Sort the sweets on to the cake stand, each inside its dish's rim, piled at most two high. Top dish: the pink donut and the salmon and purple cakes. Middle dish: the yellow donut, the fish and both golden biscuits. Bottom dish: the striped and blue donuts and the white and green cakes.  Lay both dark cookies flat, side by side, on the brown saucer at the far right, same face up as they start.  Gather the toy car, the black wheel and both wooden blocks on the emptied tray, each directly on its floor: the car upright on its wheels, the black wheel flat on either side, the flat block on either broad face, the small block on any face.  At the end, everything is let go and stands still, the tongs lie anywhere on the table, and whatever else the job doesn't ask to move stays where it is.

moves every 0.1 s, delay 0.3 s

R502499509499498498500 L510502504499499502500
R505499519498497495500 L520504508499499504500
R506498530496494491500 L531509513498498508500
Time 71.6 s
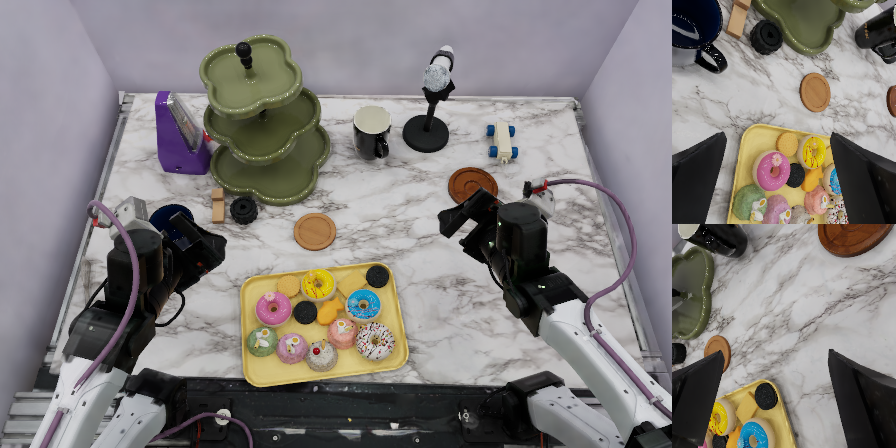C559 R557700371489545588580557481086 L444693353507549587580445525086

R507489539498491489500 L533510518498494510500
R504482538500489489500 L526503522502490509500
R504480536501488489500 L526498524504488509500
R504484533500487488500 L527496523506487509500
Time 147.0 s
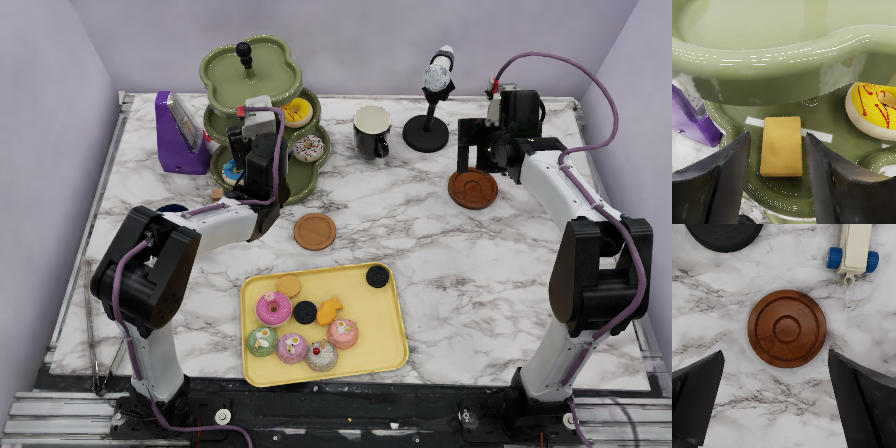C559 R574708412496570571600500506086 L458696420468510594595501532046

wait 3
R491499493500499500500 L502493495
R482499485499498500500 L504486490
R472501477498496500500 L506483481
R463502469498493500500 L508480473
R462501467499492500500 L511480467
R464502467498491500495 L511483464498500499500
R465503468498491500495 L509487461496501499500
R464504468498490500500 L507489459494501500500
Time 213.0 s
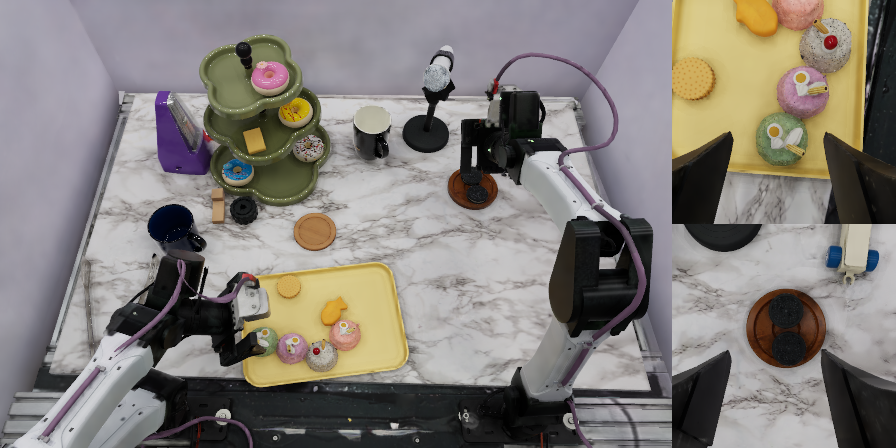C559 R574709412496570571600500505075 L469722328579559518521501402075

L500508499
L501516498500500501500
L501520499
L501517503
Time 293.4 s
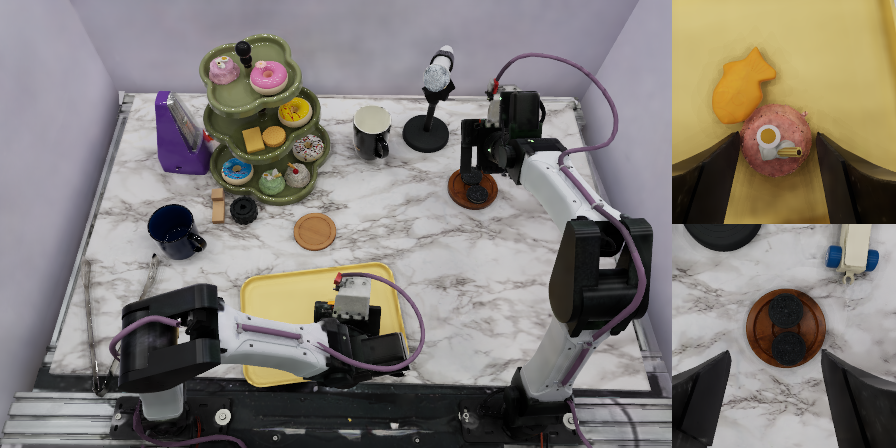C559 R574709412496570571600500505075 L506735333505568574600500493059

L499499501501500500460
hold
hold
hold
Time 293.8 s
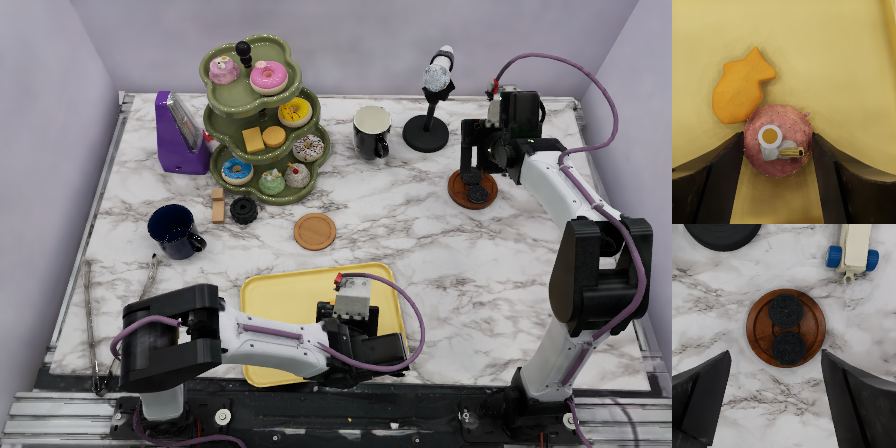C559 R574709412496570571600500505075 L506736333505568574600500493055

hold
hold
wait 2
L500493500
L500488500
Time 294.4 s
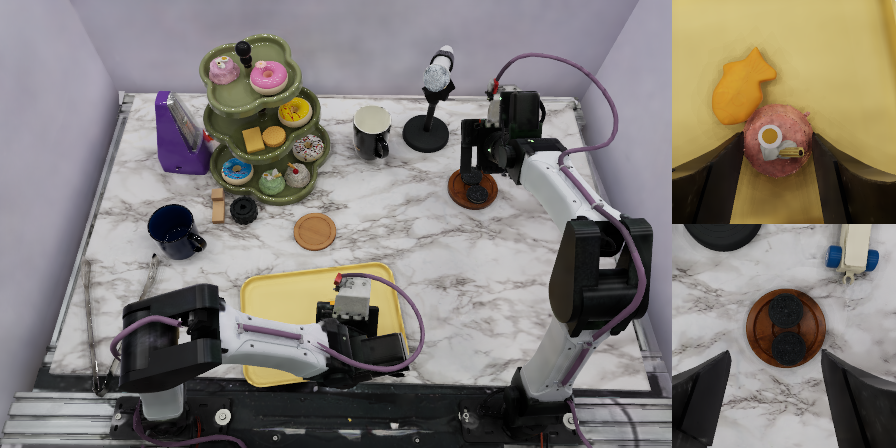C559 R574709412496570571600500505075 L506736333505567574600500493055

L500482500
L500476500
L501463502
L503453503
L497444513501501498490
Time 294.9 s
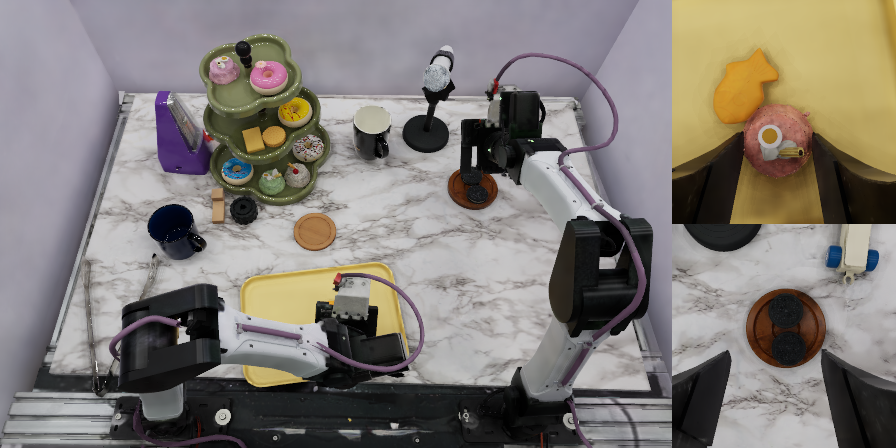C559 R574709412496570571600500505075 L504735333503567574600503493055

L489441521502501499490
L476442532504502500490
L472443538505503501490
L471446542506505501490
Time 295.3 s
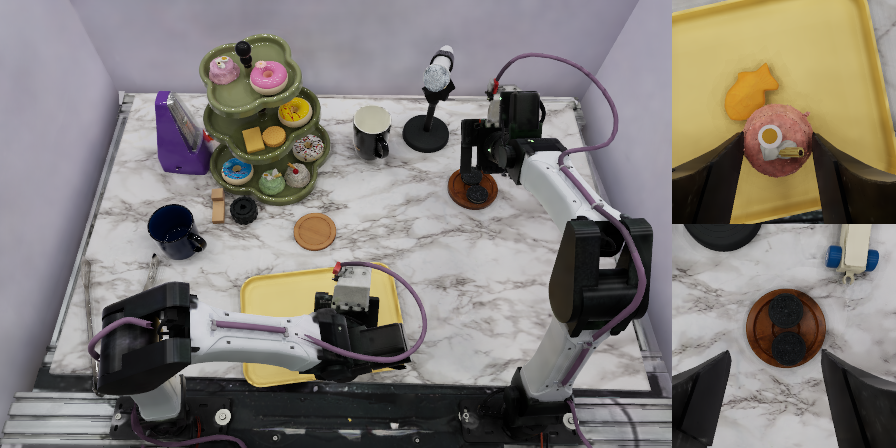C559 R574709412496570571600500505075 L504722335505566575600500493055

L470450544506506501490
L473454545506508501490
L476457545506509499490
L478459545506511499490
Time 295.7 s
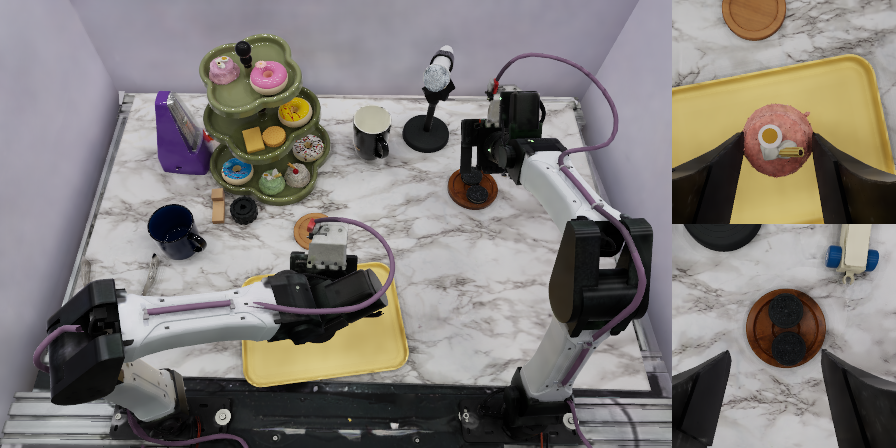C559 R574709412496570571600500505075 L493706349503561579600501495055

L480458547507512498490
L486461543507512497490
L492461539508513496490
L498459536508513494490
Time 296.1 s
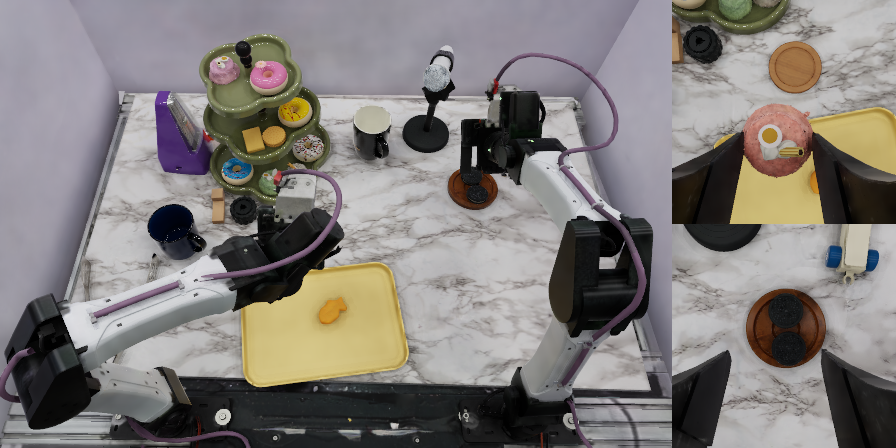C559 R574709412496570571600500505075 L481696363502557582600504495055

L507463526508512493490
L507458528509511492490
L503458531510511492490
L498454536510510492490
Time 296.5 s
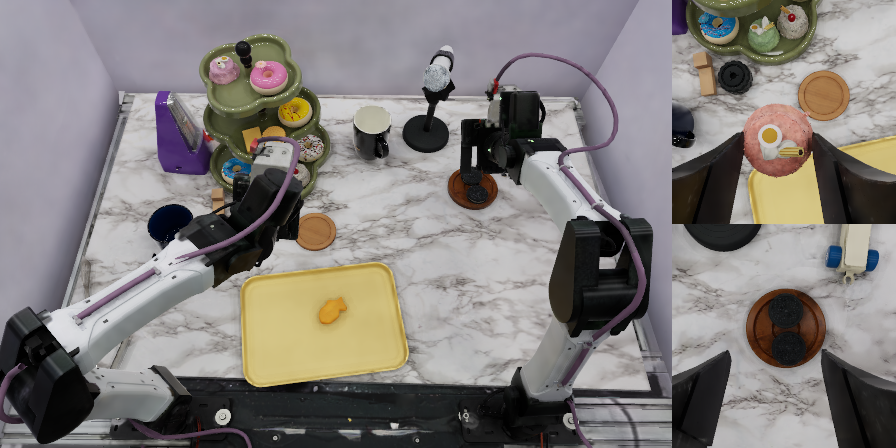C559 R574709412496570571600500505075 L471691375503555584599507492055

L501459531510509492490
L504461530510510492490
L504463532509511493490
L499460538509510493490
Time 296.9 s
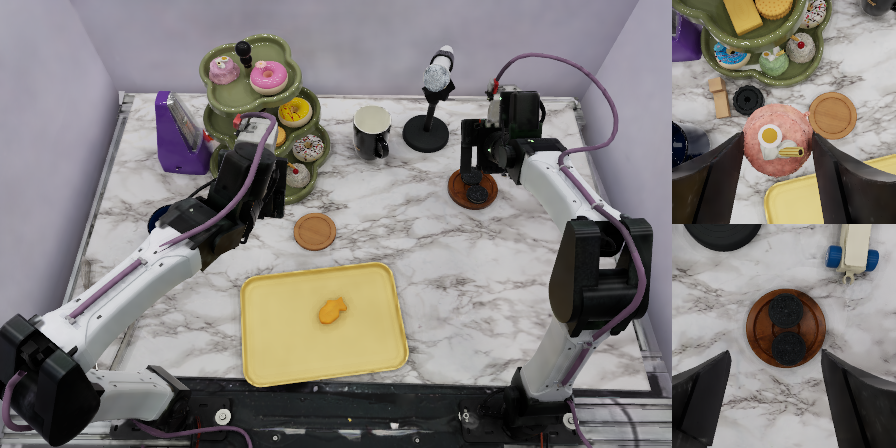C559 R574709412496570571600500505075 L466685381505552585599506490055

L501463533509509494490
L503461532510510494490
L502462532510510494490
L498458538511510494490
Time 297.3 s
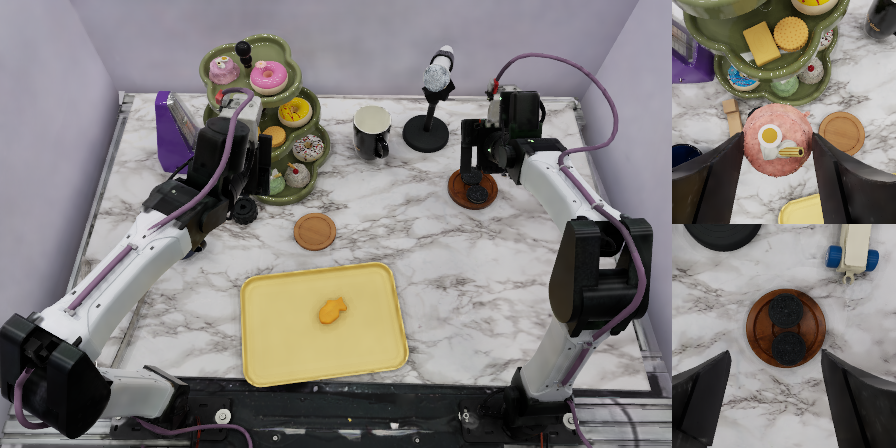C559 R574709412496570571600500505075 L461680390507549587599505489055

L499462532510508494490
L502464529510509494490
L505465526509510495490
L504464527510510495490
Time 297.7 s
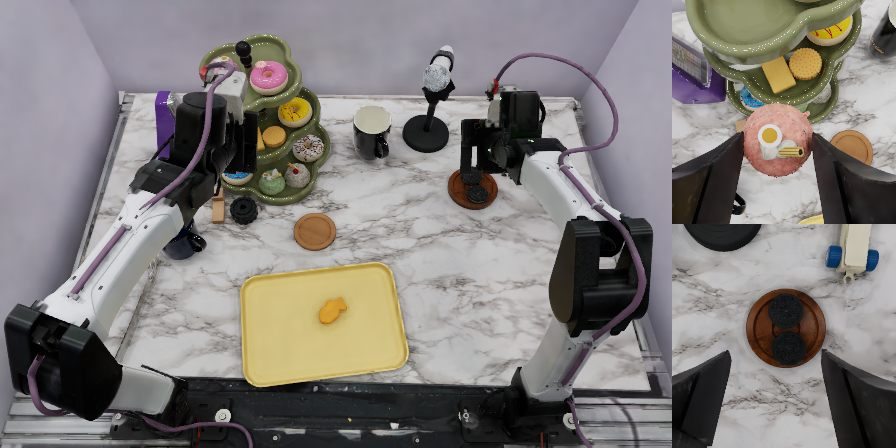C559 R574709412496570571600500505075 L455674399509546588599504488055

L502466526509508495490
L505471520508508496490
L508472518508508496490
L509474516508508496490
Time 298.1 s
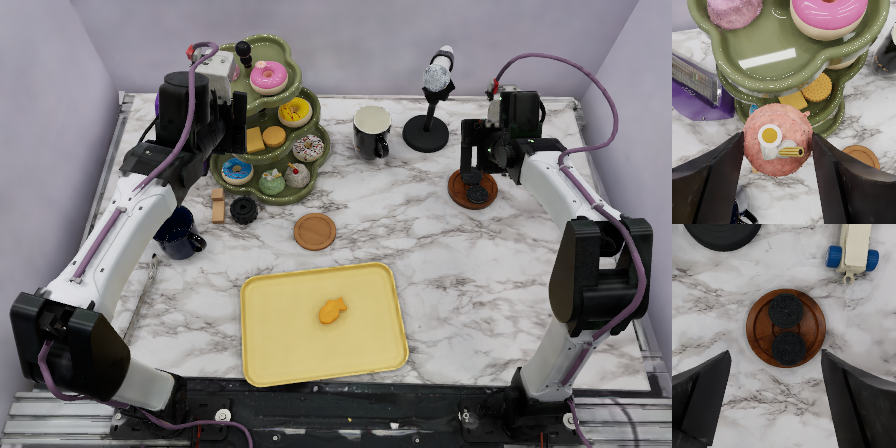C559 R574709412496570571600500505075 L452671404511545589599504486055

L507475515507507496490
L506475515507507496490
L507475515507507496490
L506475514507506496490
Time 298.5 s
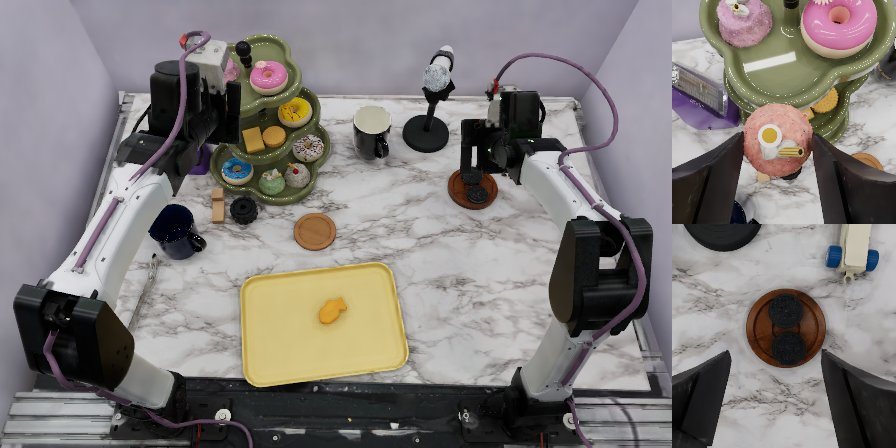C559 R574709412496570571600500505075 L450669408513544589599503484055

L507477513507506496490
L509478510506506496490
L510479508506506496490
L511479508506506497490
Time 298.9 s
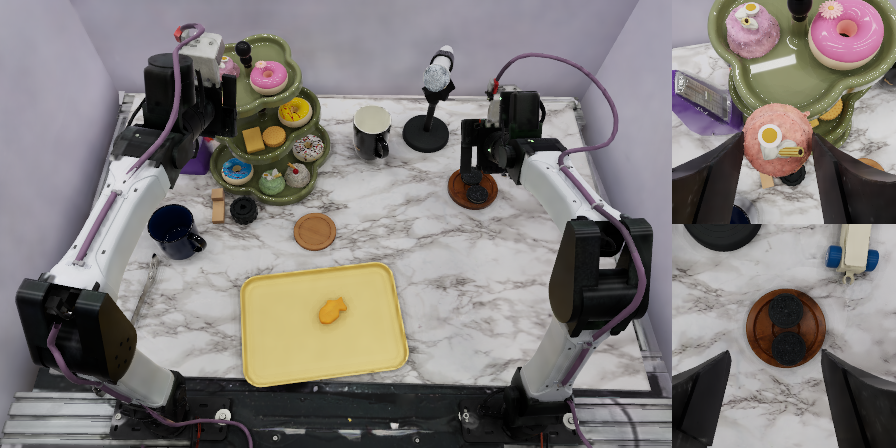C559 R574709412496570571600500505075 L449668410513543590599503484055

L511479507506506497490
L511480507506506497490
L510482505505506497490
L507488503504504498490
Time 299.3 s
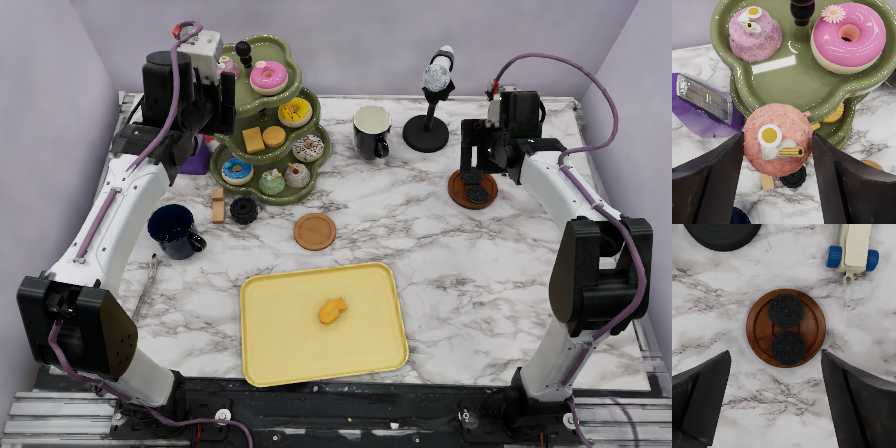C559 R574709412496570571600500505075 L449667411513542590599503484055

L504493503503503498490
L501496503
L500498502
hold
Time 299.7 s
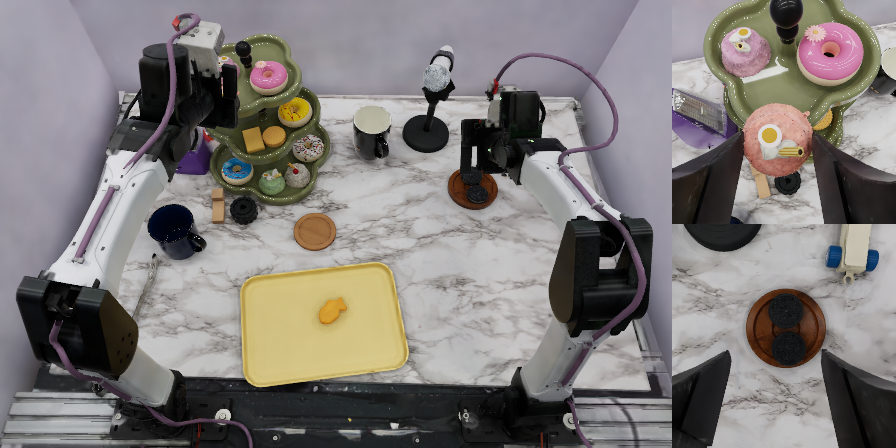C559 R574709412496570571600500505075 L451663412519539590598501479055

hold
hold
hold
hold
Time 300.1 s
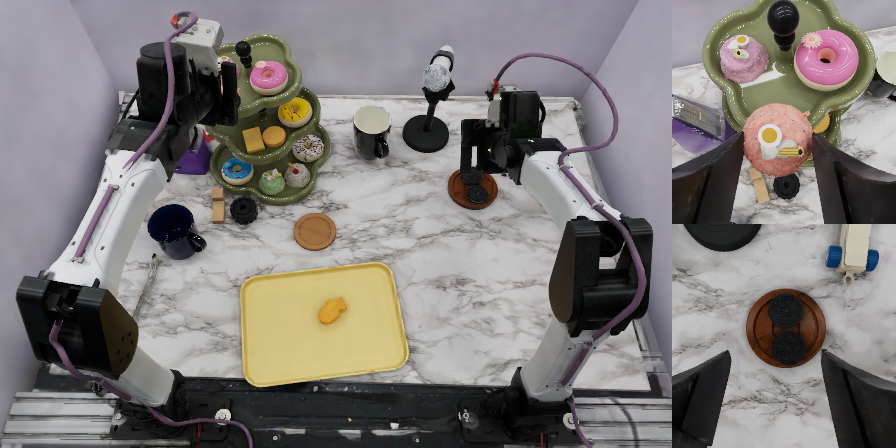C559 R574709412496570571600500505075 L452662413520537591598500478055

L499502500
L502505511
L504508521
L505509524
L505507524
L504502519
L503494515503499500490
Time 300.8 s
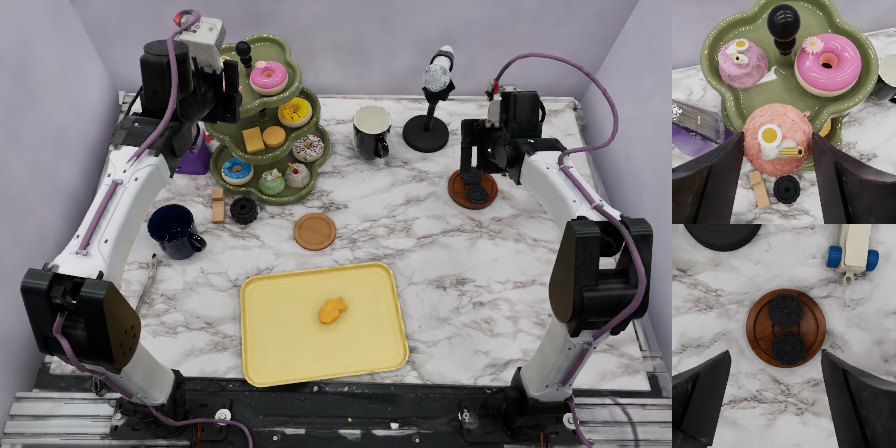C559 R574709412496570571600500505075 L452664416520538590598500478055

L502495512503499500490
L501498509
L501501508
L501501506
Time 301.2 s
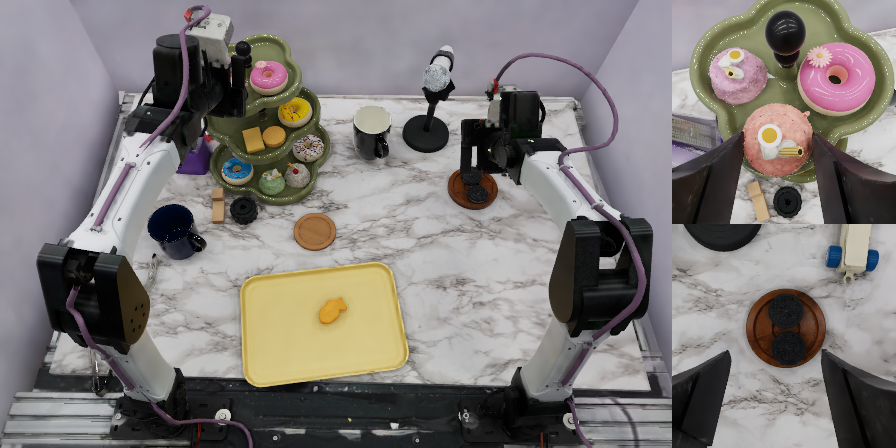C559 R574709412496570571600500505075 L453668422520539590598500478055

L501501505
L501502504
L501504504
L501507503
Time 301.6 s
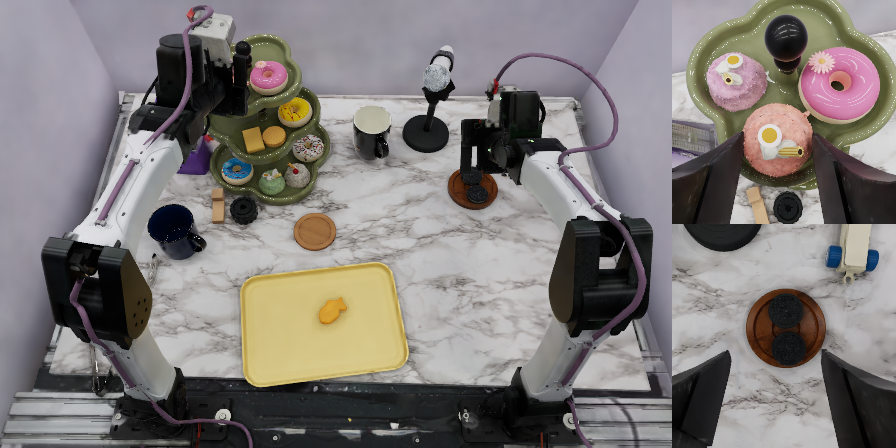C559 R574709412496570571600500505075 L454669424520539590598500478055

L500509502
L500509500
L500510499
L500510499
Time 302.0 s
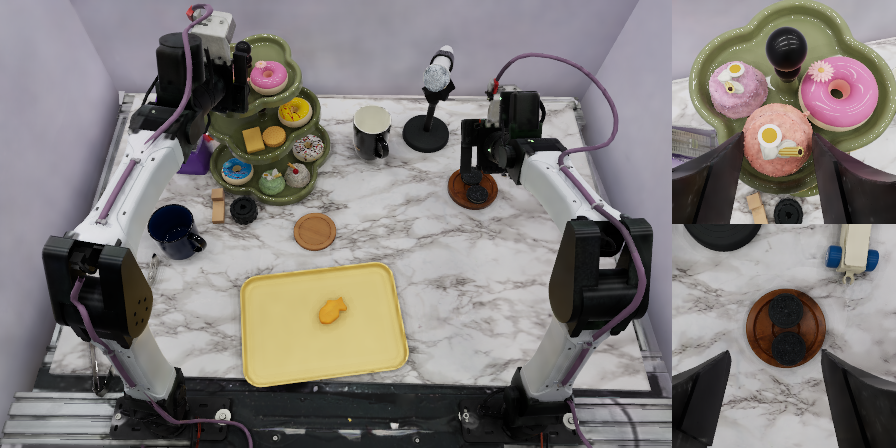C559 R574709412496570571600500505075 L454668425520536591598501478055

L500510499
L500510499
L501507499
L501505499
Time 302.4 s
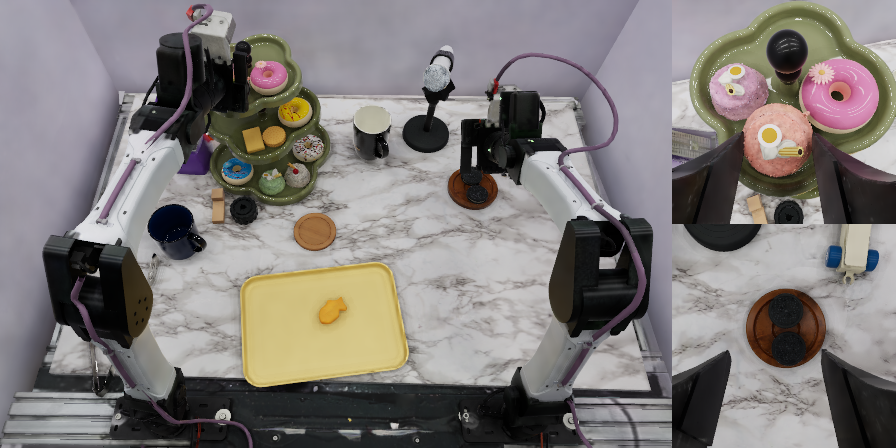C559 R574709412496570571600500505075 L454668425520536591598501478055

L502501499
L502500499
L502499499
L502499499
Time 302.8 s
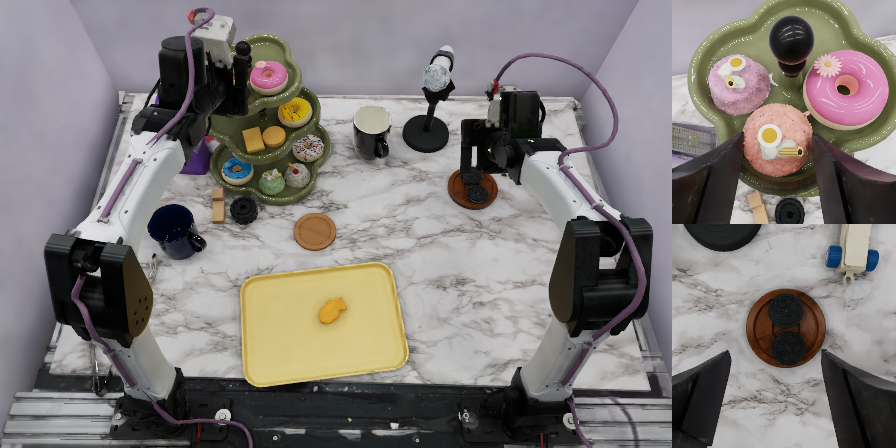C559 R574709412496570571600500505075 L453670425519538591598501479055

hold
hold
L500499500500500499514
L500499500500500499514
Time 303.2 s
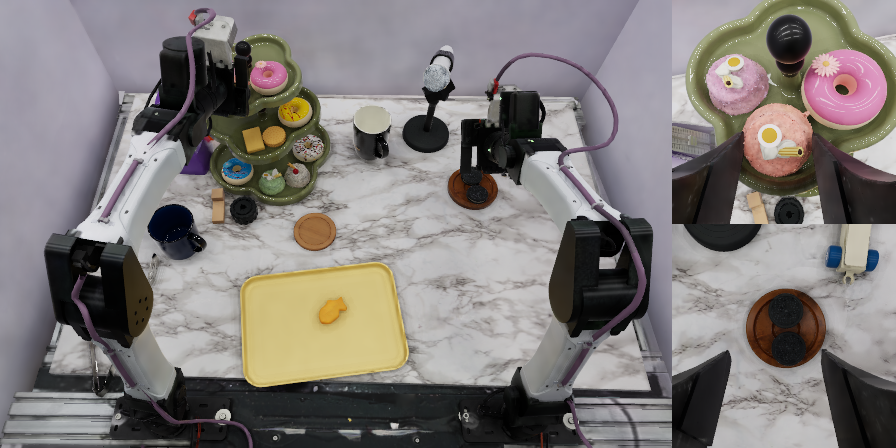C559 R574709412496570571600500505075 L454671425519538591598501479055

L500499500500500499513
hold
hold
hold
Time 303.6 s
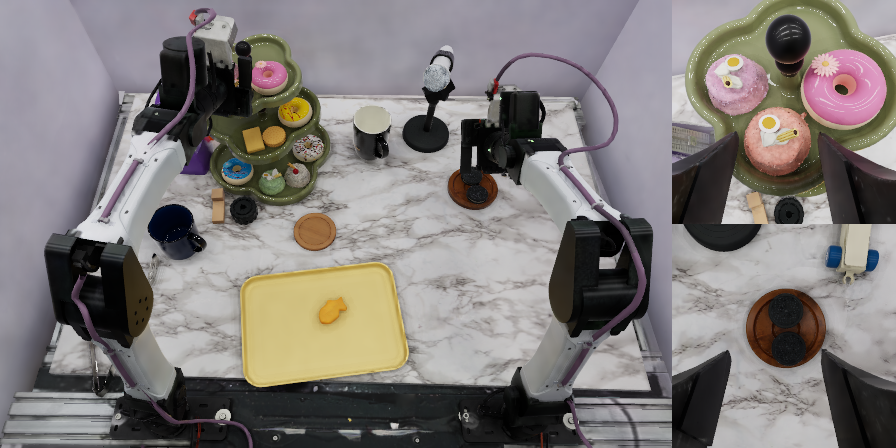C559 R574709412496570571600500505075 L454671425519538591598501479067

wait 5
L498491496
L497483492
L495477480
L493470469
L493468456
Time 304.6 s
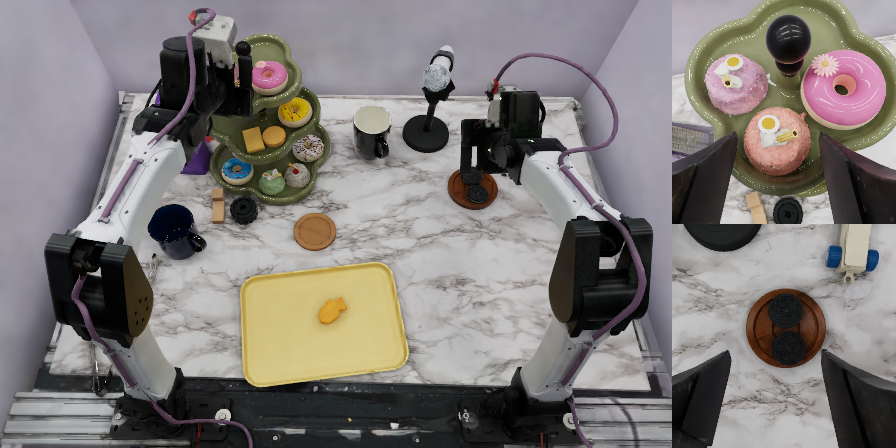C559 R574709412496570571600500505075 L454671425519538591598501479068

L494471447502501500500
L500490445499503501500
L507508448496505502500
L512519457494506502500
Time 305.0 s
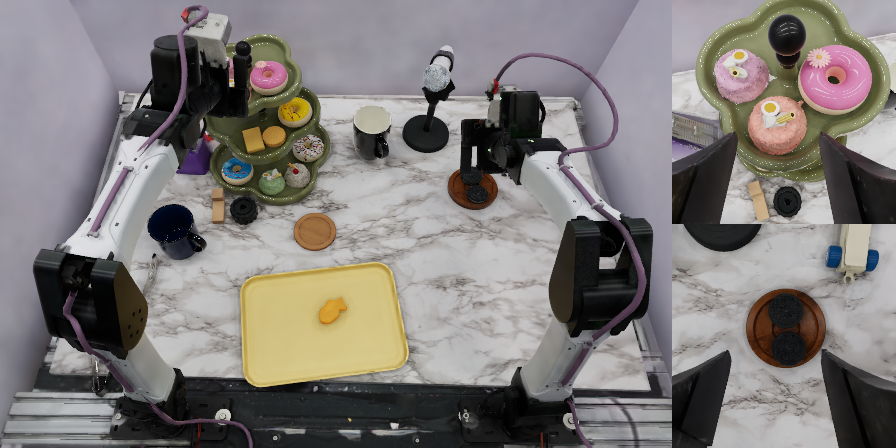C559 R574709412496570571600500505075 L452664418519537591598501479068

L516528460493507502500
L517529461494507502500
L519529460495508502500
L514516471497506502500
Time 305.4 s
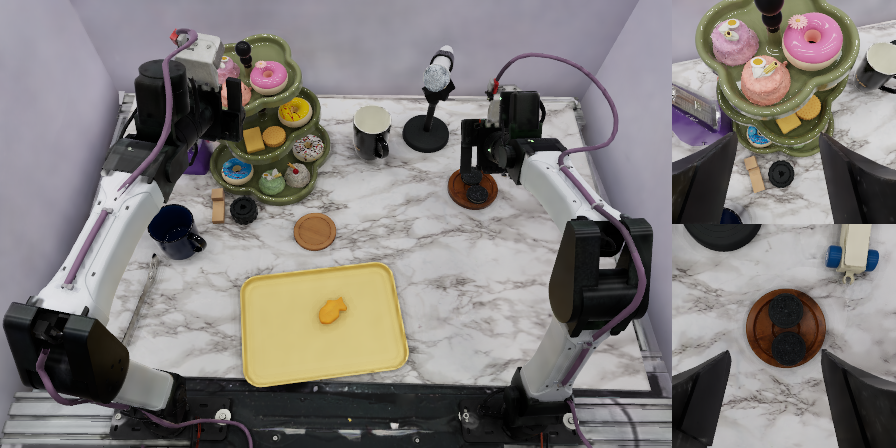C559 R574709412496570571600500505075 L454664403522537590597500476068

L514514474499506502492
L516516474499506502492
L520527467497507502494
L515518475498506502500
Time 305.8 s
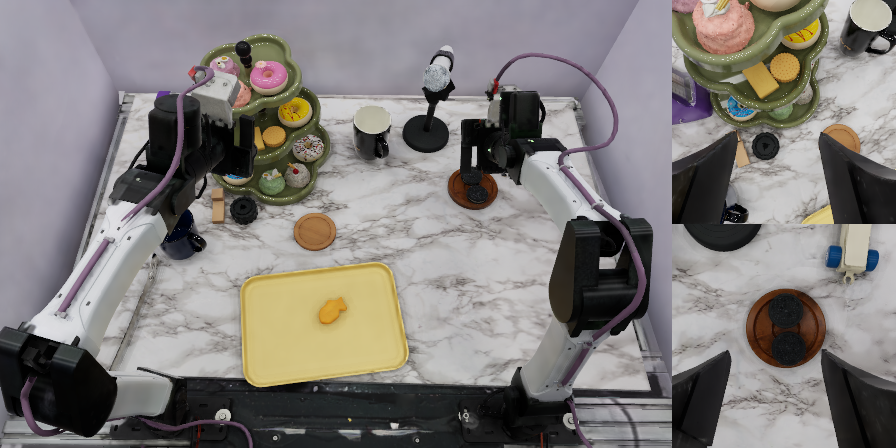C559 R574709412496570571600500505075 L459672393528542587595500470066

L514515479500505501500
L514516480500505501500
L519525473498507502500
L515518479499505501500
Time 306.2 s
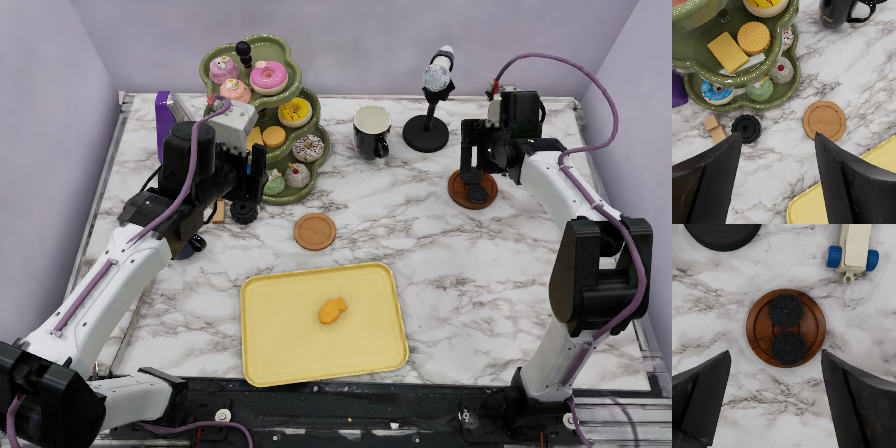C559 R574709412496570571600500505075 L464679385533546582593500463060

L514516481500504501491
L515517481500504501491
L520523475499506501493
L515517481499504501500
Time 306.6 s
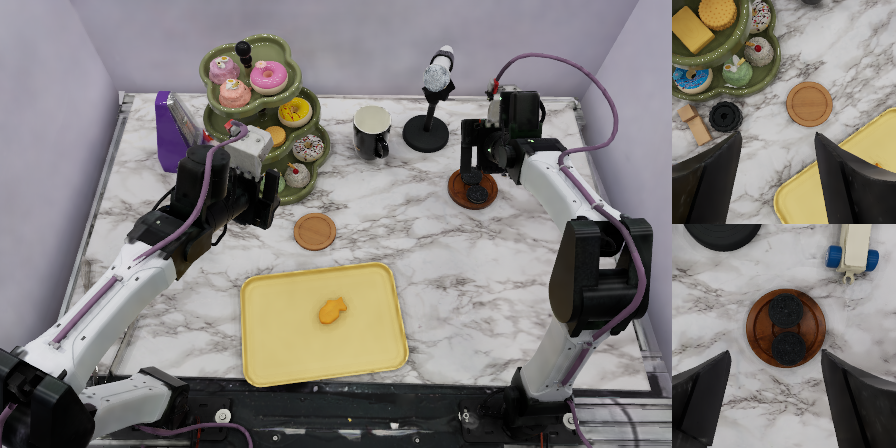C559 R574709412496570571600500505075 L469687377538549578590500456060

L514517482500504501500
L515518483500504501500
L520525477499506501500
L515518482500504501500
